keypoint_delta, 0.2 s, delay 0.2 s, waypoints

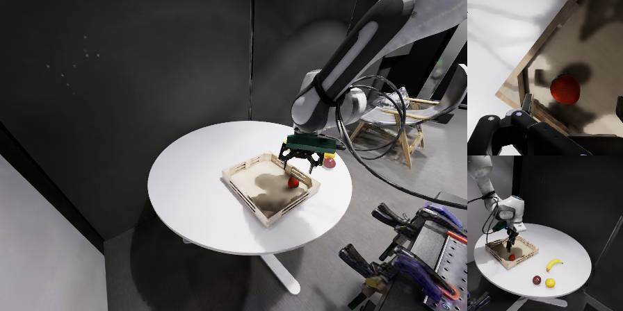R 229 420 489, -2 100 -5, -94 -1 33, 84. Camera 526, -2 57 82, 100 4 0

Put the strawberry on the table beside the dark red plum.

R504520507502500503507501515
